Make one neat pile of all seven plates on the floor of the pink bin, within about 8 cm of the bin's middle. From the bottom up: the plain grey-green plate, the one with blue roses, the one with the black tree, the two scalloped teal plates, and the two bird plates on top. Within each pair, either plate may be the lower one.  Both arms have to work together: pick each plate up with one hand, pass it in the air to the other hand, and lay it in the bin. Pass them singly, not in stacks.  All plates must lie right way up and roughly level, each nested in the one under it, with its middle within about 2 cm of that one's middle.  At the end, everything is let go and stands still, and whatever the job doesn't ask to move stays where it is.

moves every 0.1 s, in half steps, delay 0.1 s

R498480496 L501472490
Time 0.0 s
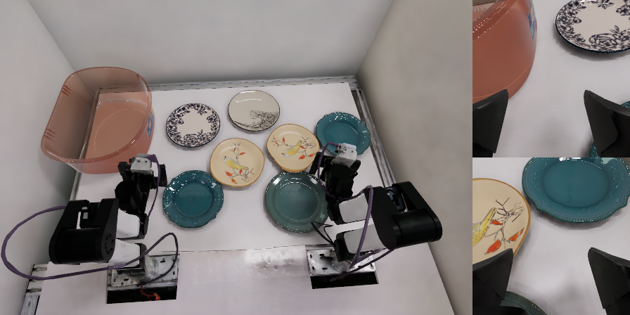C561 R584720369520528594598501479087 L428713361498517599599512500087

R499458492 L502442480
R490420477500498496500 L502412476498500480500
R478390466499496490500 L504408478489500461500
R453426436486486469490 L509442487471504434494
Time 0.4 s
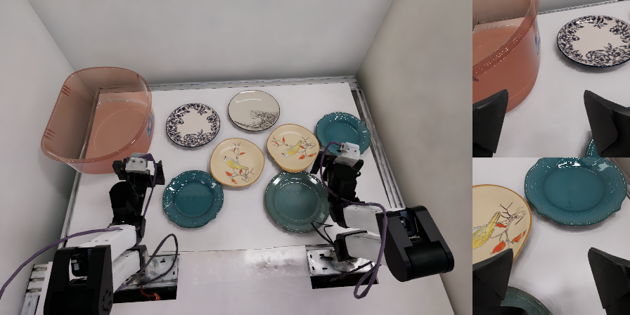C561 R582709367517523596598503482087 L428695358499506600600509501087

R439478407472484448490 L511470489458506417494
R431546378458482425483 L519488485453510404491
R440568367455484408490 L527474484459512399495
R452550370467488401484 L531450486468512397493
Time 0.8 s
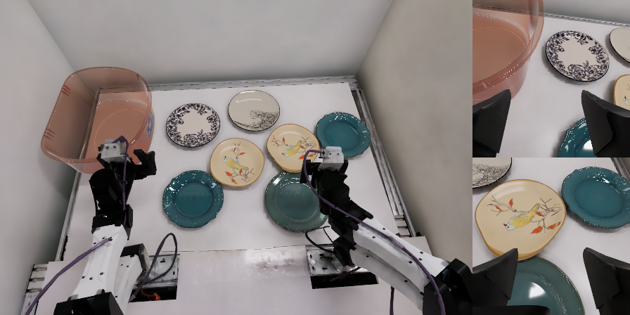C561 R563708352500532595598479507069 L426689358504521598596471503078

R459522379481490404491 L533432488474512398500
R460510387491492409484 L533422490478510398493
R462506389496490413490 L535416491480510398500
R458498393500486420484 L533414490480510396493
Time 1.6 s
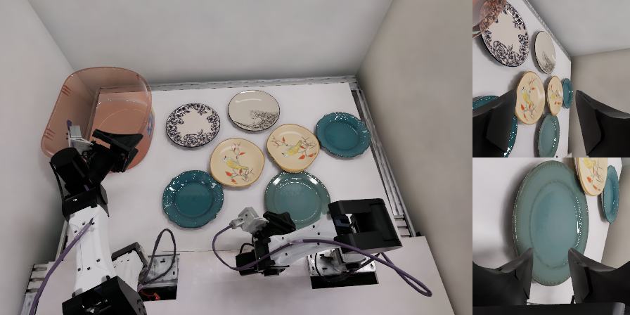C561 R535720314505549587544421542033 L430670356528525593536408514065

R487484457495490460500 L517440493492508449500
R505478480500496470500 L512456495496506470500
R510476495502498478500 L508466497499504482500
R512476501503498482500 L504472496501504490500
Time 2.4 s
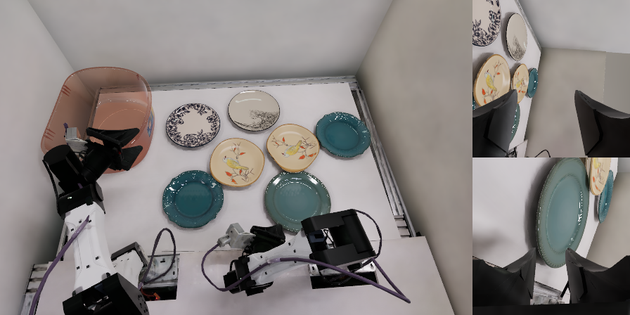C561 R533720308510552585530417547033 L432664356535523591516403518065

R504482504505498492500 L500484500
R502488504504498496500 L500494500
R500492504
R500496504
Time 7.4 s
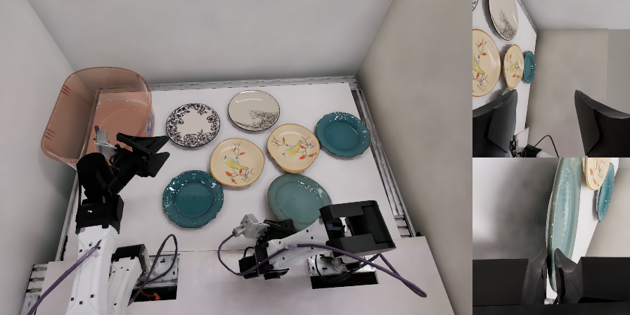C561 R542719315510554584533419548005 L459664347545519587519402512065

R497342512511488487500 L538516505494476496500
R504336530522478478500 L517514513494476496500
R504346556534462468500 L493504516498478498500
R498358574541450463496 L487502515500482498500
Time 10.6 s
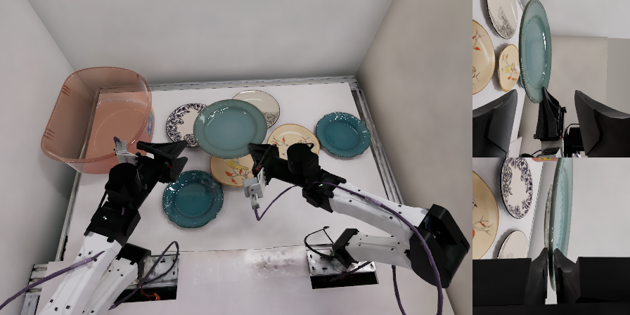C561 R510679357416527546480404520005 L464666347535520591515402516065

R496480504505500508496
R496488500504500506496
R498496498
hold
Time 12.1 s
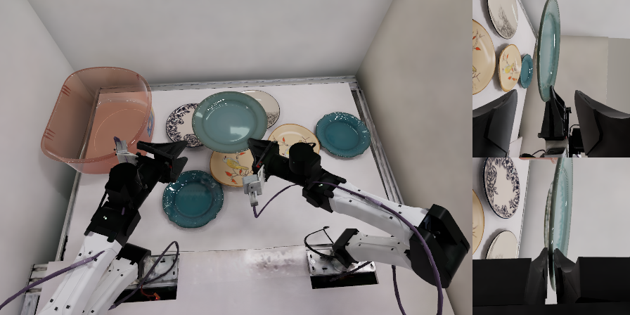C561 R509675358415522548485403517005 L465668348536522591516403518065

R502508498 L561514547498500506500
R502508498 L558508557
R502508498 L547496562510492499500
R502504500 L530480554515490493500
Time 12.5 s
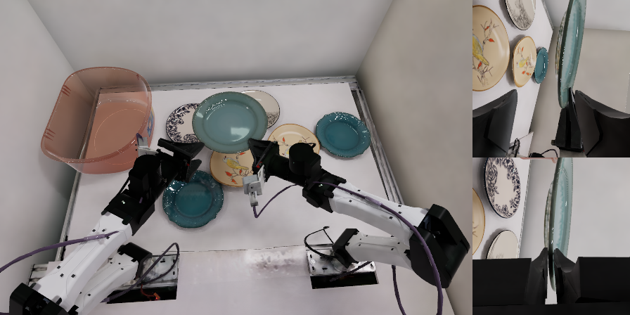C561 R509676358415522548484403518005 L476680354537534586524407527065

L523466546519490491500
L512458531517492489460
L506456521515494489460
L501456512513494489460
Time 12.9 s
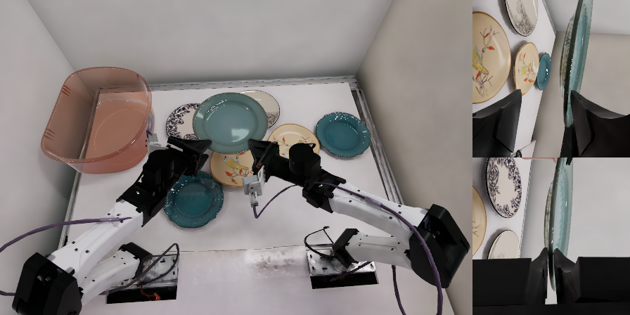C561 R510677357415524548483403518005 L479679359536530588523405523027

R498494500 L499468508509494493473
R498494500 L499472508507494492477
R498492500 L498480506504494496490
R498490502 L496486504502496500495
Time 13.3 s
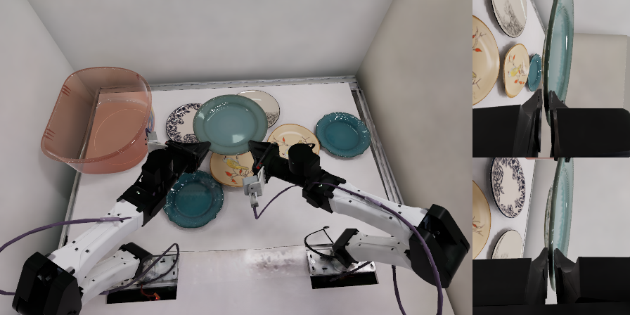C561 R510677357416524548483403520005 L479677359536527589519404521005

R498490502 L496488504502498502495
R498494500 L496492502502498502495
R498498498502498498540
R498500498500498498540
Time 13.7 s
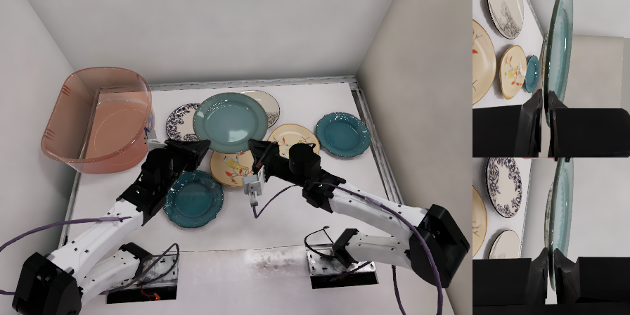C561 R509676358415522548485403518010 L479675360535526590518404520005

R500502498498498498540
R502516498492500495508 L500486502
R502516498492500495500 L500484502506500496496
R502516498492500495500 L502480504508500497496
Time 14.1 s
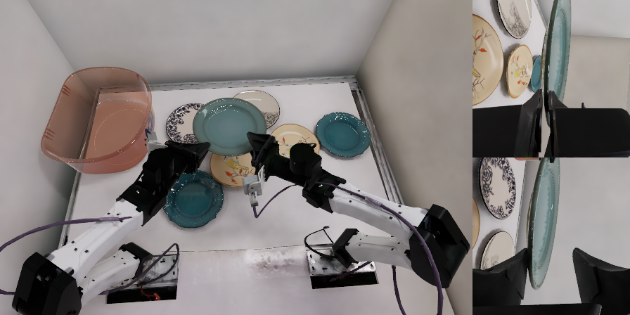C561 R509674358415520548485402514050 L478678359535529589521405523005

R502516498492500495500 L502482504508500497496
R502514498492500495500 L502482504508500497496
R511514487492500497500 L483480509506496494496
R520512475494500498500 L469476516506490494496
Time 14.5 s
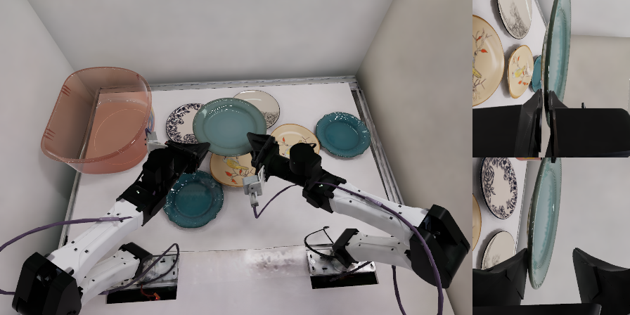C561 R509675357415521548484402515050 L478678359534529589522405523005

R529518458492502497500 L424472530506480494496
R534532446490504495500 L382470543506470494496
R494572475481514491500 L345470555504462496496
R453626511467524479500 L339462556507460492496
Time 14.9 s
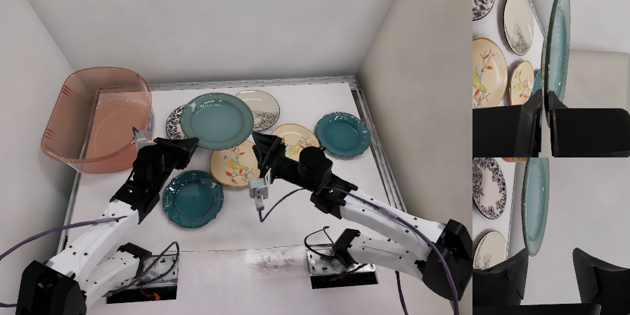C561 R512664351413511548492401509051 L461678365518531593520406527005

R412672552454534472495 L352442553513466489496
R398678577452542470495 L363424556519472487496
R399640585459546481493 L369412562521476488496
R400596583469548492500 L367410568523476490496
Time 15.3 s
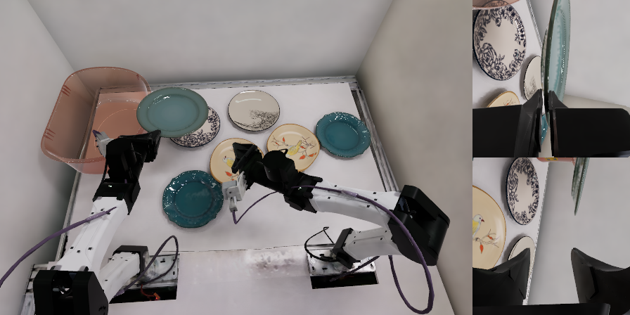C561 R495688359423535553478407531045 L433679372492534594513407535005

R396596580469546492495 L364410570525474492496
R398618575465546487500 L362410570527474492496
R405640567459544481500 L360408572525474494496
R413656562458544475500 L360404574526474496496
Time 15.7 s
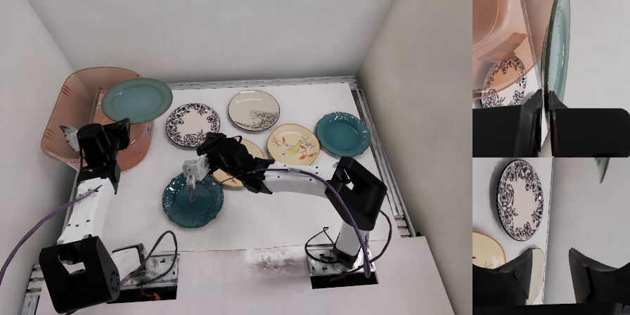C561 R472694373432538562488410542041 L408677380473537589504408540005

R428656551458540473495 L374414569512478499496
R443652542460538471495 L391434560496482498496
R472636520464530471500 L416464546474490496496
R496622506470524472500 L435496533456494493496
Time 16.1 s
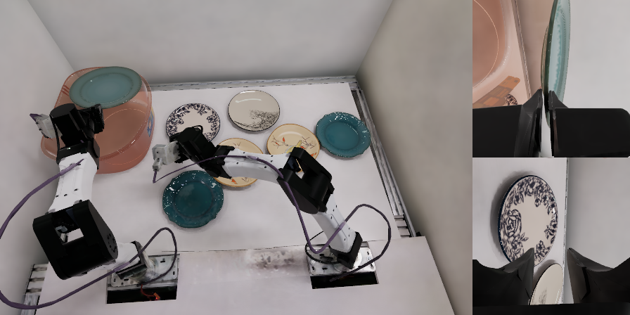C561 R455704384442548566493416555036 L388671390461540583500410544005

R521608490476518472500 L461514517459498491496
R529594484480514474500 L478524504463498489496
R531586482484510477500 L494520496479500490496
R529580482486508479500 L498502496491500491496
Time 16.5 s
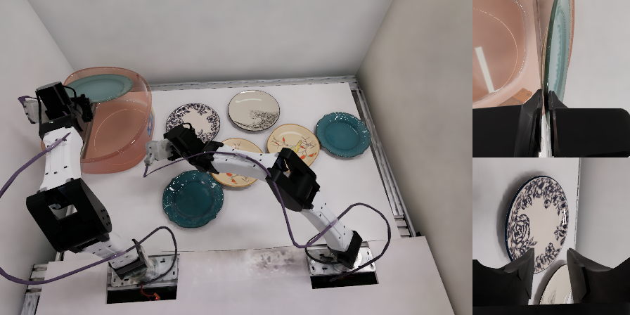C561 R454708385447553566493420559036 L383676392460558571498423563005

R527578484487506481500 L500482504505502492496
R525574484487506483500 L499466510510500495496
R521570486489506483500 L497460516516500495496
R519556487491504485500 L497456518516500495496
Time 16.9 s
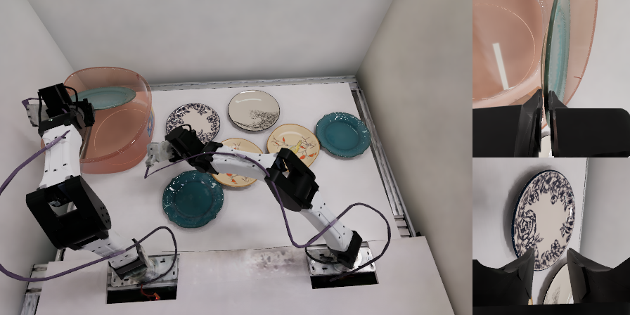C561 R456713384451558565491422562036 L383678390461563567498426567005

R515534491495502492500 L497462518516500495496
R508510497 L499470514514500495496
R504498500 L503484510510502495496
R502494500 L507494509506502496496
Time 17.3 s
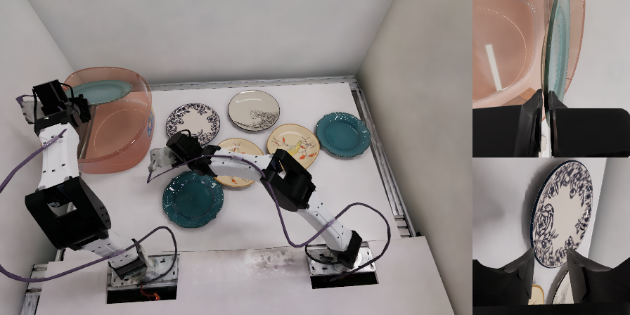C561 R458719382454562564488425565036 L382674391460560570496423564005

R500490502 L506496506
R498486504 L502496504
R496484504
R496482506
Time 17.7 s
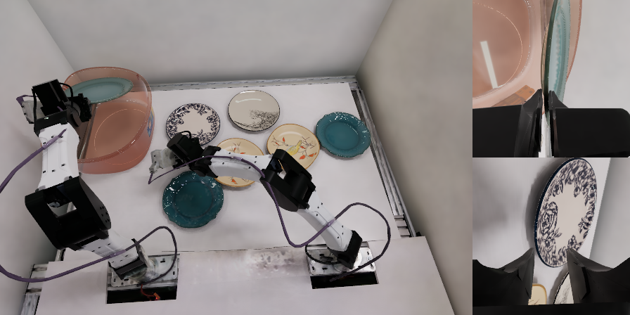C561 R458719382455563563487425565036 L382673392461559571495422562005

R496484504
R498486504 L502504500
R498486502 L502504498
R500488502 L502504498
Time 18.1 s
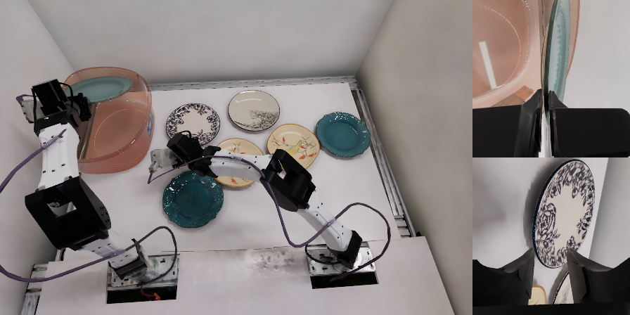C561 R458719382454562564488425564036 L382673392461558572496421562005

R500488502 L500504498
R500488502 L500504498
R500488500 L500504498
R498490500 L500504498
R500492500 L500504498
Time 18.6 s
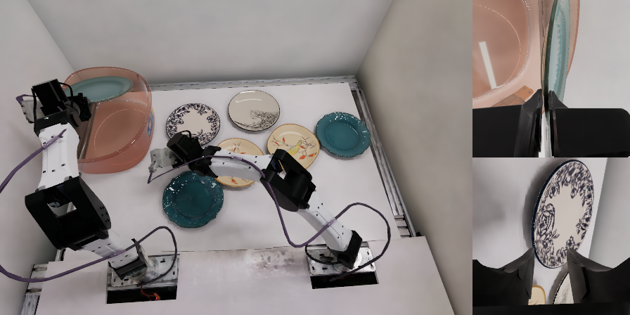C561 R457718382454561564489424564036 L382673392461558572496421562005

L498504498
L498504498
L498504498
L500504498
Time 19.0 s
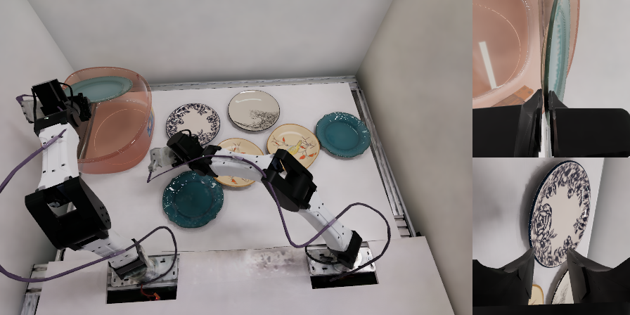C561 R457717382453561564489424564036 L382673392461558572496421562005

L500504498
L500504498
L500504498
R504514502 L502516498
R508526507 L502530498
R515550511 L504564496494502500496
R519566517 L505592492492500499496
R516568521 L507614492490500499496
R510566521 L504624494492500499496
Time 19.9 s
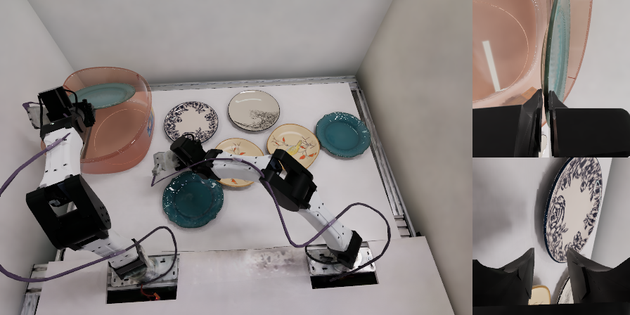C561 R460724382454562564487424564036 L383684390462561570495424564005

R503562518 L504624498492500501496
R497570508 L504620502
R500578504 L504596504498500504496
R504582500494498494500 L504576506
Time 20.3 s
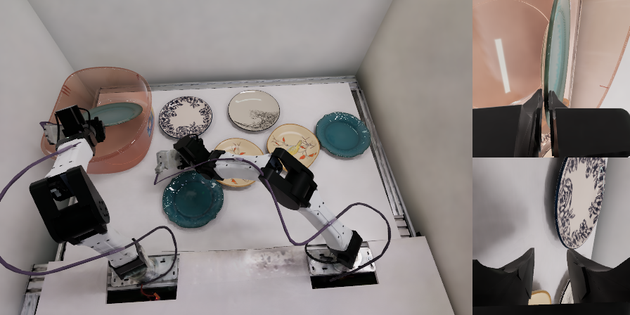C561 R460724384451558566491422562036 L383704388463566565493428569005

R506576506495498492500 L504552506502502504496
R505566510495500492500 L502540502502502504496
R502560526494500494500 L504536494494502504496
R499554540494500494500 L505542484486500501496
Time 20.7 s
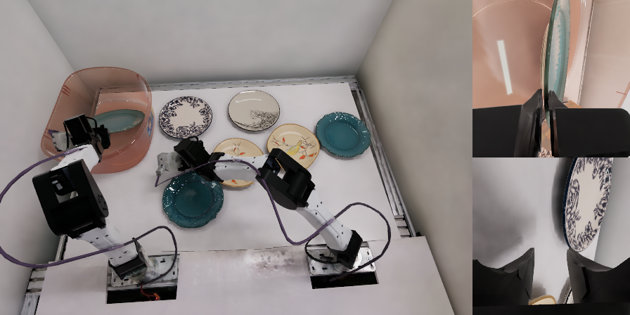C561 R460728384452559565489422562036 L383710388462565566495427568005

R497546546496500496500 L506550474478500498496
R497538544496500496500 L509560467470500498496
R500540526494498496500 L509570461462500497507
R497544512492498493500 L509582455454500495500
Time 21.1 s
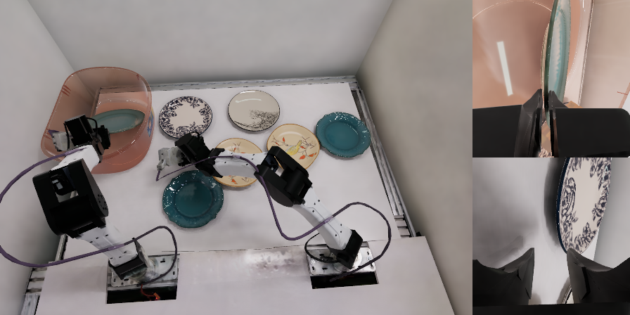C561 R460728391452557566491422561036 L383710388461565566495427569005

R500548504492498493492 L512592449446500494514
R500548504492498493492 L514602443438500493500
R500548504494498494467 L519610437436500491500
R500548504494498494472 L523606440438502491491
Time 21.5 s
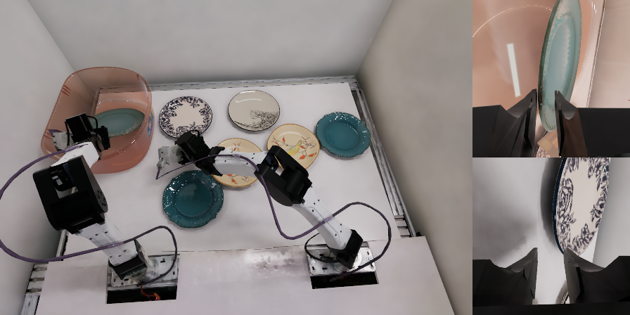C561 R459728391452558566491422562019 L382715387460571558495436576018

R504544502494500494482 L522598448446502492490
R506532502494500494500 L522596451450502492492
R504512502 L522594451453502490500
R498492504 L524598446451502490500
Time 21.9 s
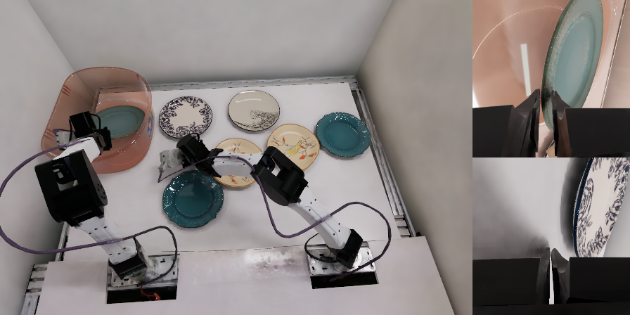C561 R460736391454562563487425565000 L381719389460574554495440580010

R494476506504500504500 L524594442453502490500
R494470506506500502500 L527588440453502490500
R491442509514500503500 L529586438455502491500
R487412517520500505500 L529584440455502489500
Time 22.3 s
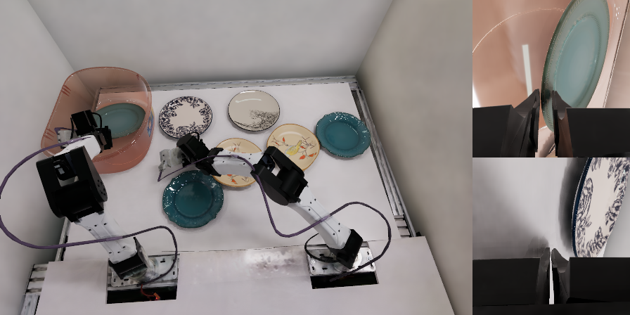C561 R460734392454562564487424564000 L381720390460575553495441580011

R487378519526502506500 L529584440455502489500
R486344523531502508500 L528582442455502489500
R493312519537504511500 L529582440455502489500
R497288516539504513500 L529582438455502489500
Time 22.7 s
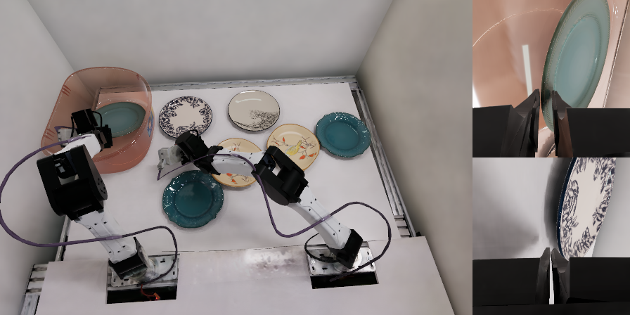C561 R459727394453557567485420558000 L381720392460575553495441580011

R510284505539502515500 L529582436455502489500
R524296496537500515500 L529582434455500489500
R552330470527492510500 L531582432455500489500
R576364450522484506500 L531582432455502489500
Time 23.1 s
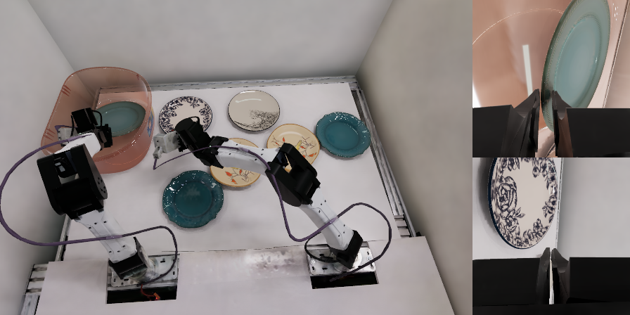C561 R461701395450544574489411545000 L380720392460575553495441581011

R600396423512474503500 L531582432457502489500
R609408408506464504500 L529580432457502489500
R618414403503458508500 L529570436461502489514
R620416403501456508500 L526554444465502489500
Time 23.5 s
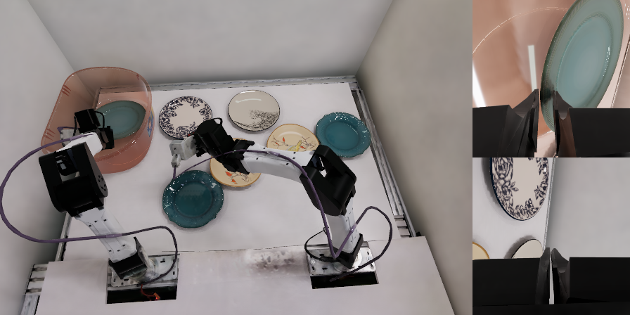C561 R479691382442546567480412543000 L382726390460579547495447585013

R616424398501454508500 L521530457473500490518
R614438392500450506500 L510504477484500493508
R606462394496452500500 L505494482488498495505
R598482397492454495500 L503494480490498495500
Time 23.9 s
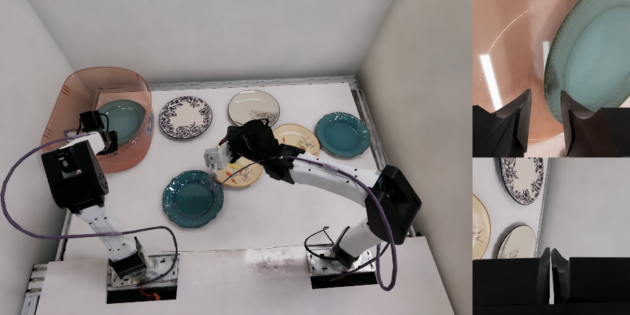C561 R499677370428541556477410537000 L383728388462582542495453588031

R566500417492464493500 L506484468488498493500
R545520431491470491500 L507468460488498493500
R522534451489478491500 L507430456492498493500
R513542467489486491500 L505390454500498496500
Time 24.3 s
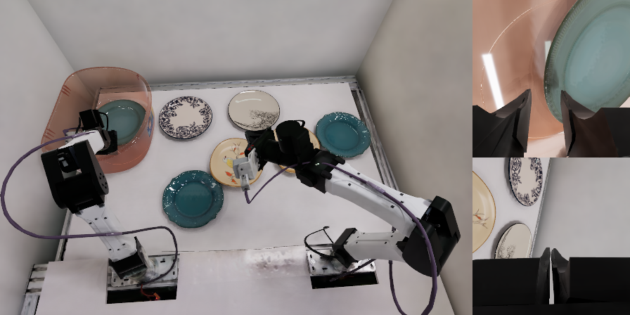C561 R508672361421542545472410534000 L384728386463585538494457590031

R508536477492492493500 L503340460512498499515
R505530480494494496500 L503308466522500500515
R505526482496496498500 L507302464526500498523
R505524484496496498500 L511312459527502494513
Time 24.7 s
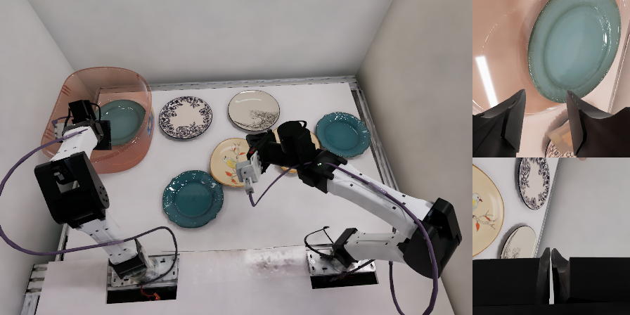C561 R508675360421544542470411535000 L384703386460578548497446584048

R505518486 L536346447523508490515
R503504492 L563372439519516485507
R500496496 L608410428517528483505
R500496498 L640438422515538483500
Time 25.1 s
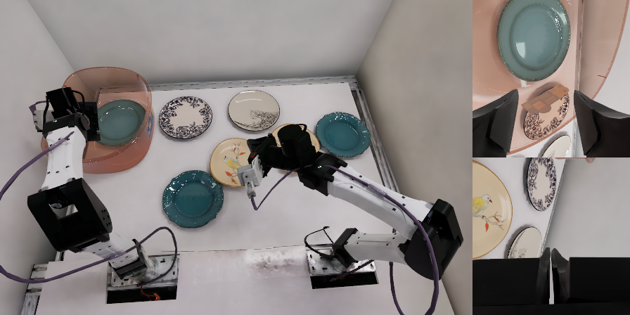C561 R509677358421545541468412536000 L388680382462569562500433575063

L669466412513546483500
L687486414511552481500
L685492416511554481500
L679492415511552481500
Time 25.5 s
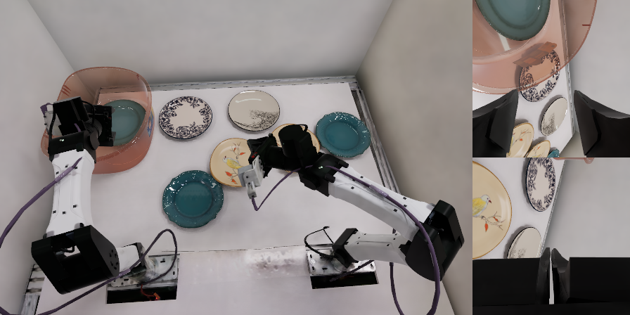C561 R509677358421545541469412536000 L413671372479561576514425565063

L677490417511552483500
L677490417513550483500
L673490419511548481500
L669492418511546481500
